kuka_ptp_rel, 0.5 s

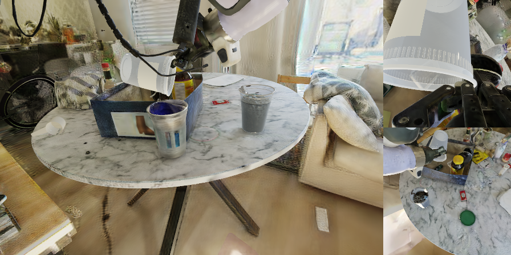R joints -19 53 -33 -73 64 66 -13, 559 -218 185, 0 89 -46, 69 33 64, 7. Camera 101 -656 286, 68 57 -46, 61 -79 -6

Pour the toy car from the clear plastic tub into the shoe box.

PTP_REL {A1 3.40, A2 -5.60, A3 -3.29, A4 1.92, A5 -2.51, A6 9.33, A7 -8.77}
GRIP(0.0)
